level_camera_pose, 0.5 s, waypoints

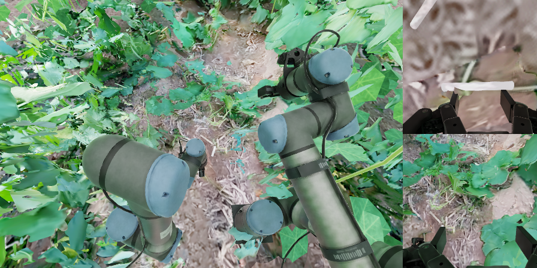R 266 575 478, -4 88 47, 100 1 6, 88. L 13 1033 373, 9 99 9, -12 -8 99, 56. Camera 1038, 1 87 49, 100 -1 0
R567644369496588547600501506088 L503758343509599509488492599056

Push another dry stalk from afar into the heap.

L501758343508599509488493599056
